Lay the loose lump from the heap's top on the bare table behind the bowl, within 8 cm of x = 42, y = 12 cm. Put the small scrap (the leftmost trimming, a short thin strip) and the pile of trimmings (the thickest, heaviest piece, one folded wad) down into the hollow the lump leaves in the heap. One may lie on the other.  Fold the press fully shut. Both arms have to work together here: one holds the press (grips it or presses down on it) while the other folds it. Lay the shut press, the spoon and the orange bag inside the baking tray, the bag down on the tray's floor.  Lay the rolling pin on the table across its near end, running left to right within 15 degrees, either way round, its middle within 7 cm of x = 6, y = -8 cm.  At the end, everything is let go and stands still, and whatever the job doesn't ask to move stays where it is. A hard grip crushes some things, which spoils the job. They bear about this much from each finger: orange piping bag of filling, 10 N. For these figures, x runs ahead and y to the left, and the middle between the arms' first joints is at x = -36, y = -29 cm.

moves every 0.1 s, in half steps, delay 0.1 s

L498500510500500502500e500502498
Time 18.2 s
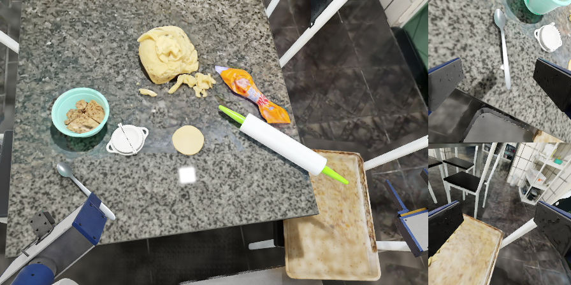C568 R647676302484534593592472526086e652667160 L455657271493585552573469560087e494654228

R504506499 L499504534496498510500e501508492
R504506499 L500506565495498519500e500516486
R502504498 L510510591496500528500e499520482
R502504498 L528514606499502532500e499522478
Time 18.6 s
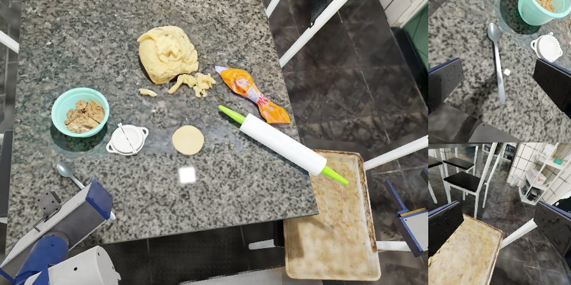C568 R647676302484534593592472526086e652667160 L455657282483584551575477562087e494655226

R502504498 L552520611503506535500e500524476
L570524608507512533500e500522476
L581532591508514530500e501520478
L577530567507514521500e503516480
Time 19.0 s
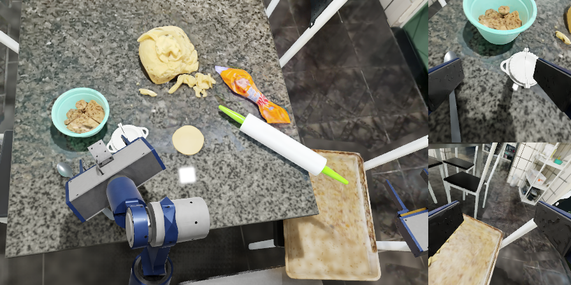C568 R647676302484534593592472526086e652667160 L466660306466575556581494558087e493660222

L551522534504510513500e502510488
L521512511501504504500e501504494
L504506501
L504504499
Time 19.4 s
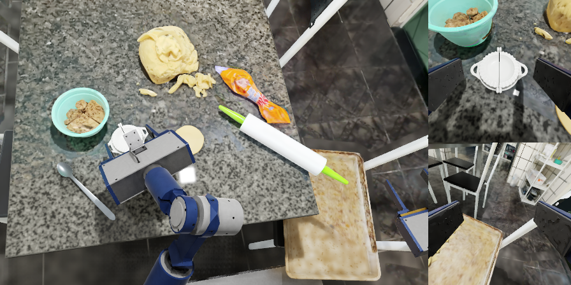C568 R647676302484534593592472526086e652667160 L475663313463570561585499553087e493662220

L505506497
L503506496
hold
hold
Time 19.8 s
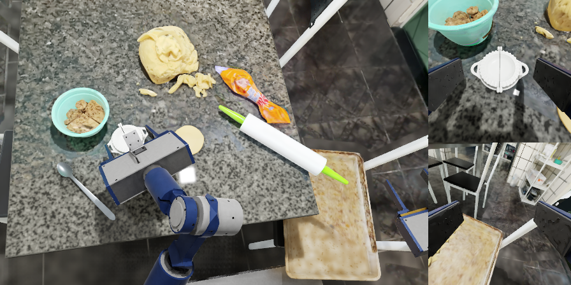C568 R647676302484534593592472526086e652667160 L475664313463570560585500553087e493662219

hold
L497508508
L494516513
L492518513
L490518515
L490520515
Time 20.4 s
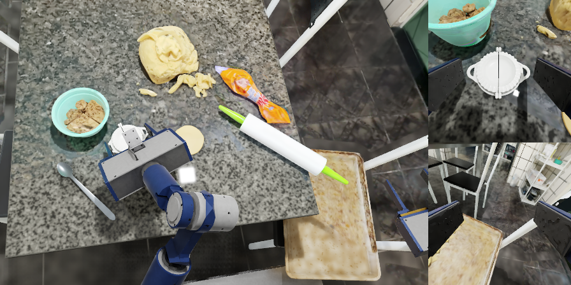C568 R647676302484534593592472526086e652667160 L473667315463570561585499553087e492662219

L492518513
L495510507
L497506504500500500495
L497506506500500500495
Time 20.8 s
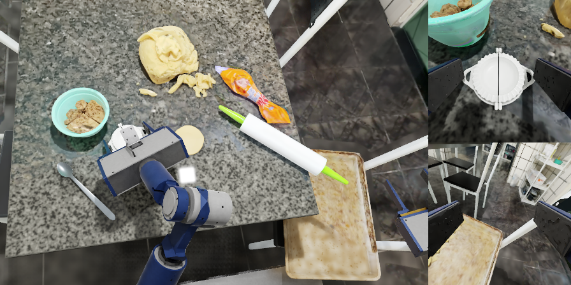C568 R647676302484534593592472526086e652667160 L472670318463570561585499553085e491663219

L497506504
L497504504
L500502502500500500495
L500500500500500500495
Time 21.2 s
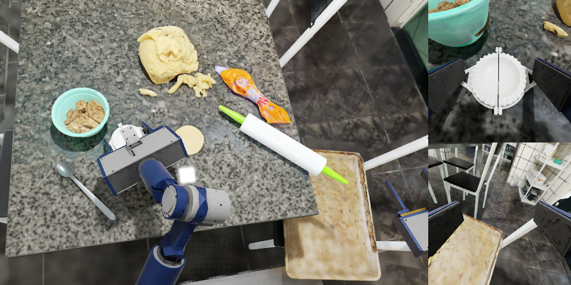C568 R647676302484534593592472526086e652667160 L472671318463570560585499553082e490663219

L500500500500500500492
L500500500500500500492
L498500500500500500492
L500500500500500500492
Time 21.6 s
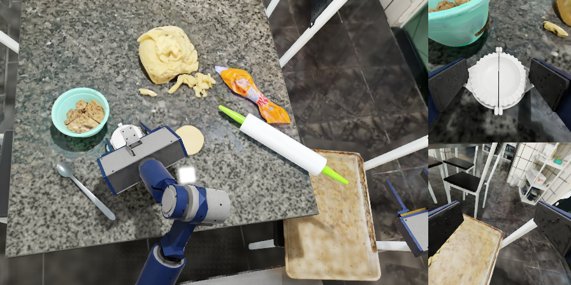C568 R647676302484534593592472526086e652667160 L471671318463571560585499553074e490663219

L500500500500500500495
L500500500500500500495
L504492499500500500506
L509484497
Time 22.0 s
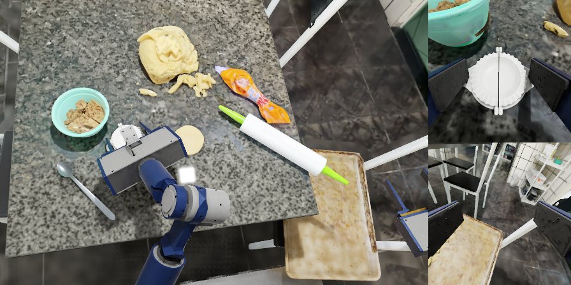C568 R647676302484534593592472526086e652667160 L471671318463571560585500553074e490663219

L509482497
L509480497
L507480497
L506478499
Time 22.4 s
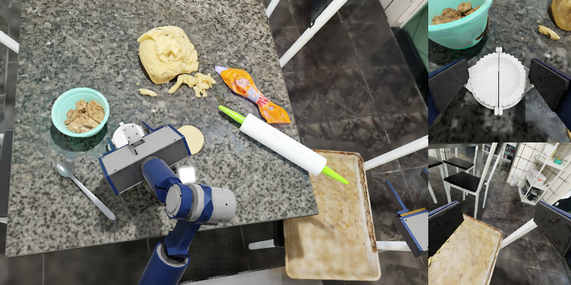C568 R647676302484534593592472526086e652667160 L473667318463571560585500553074e492661221

L506478499
L507480497
L502488498
hold
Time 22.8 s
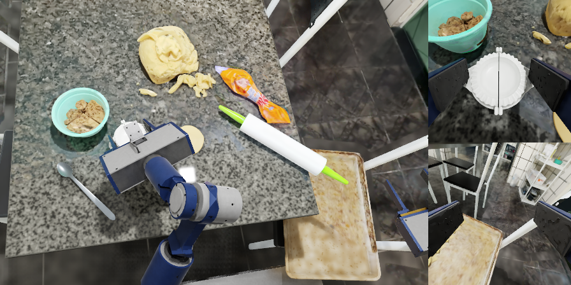C568 R647676302484534593592472526086e652667160 L474663317463571560585500553074e493660222

hold
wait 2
L508500499498504500500e500500500
L530502501494518497500e502498502
L561500501491534493500e499498504
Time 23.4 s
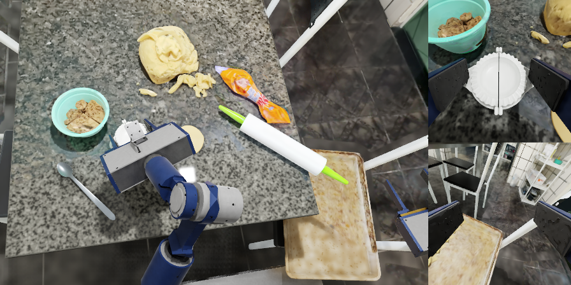C568 R647676302484534593592472526086e652667160 L476663317465572561587500550074e493659223

L587494497491548491500e499496506
L605484490493562491500e501496506
L618474480495572493500e501494508
L626464469501576494500e501492508
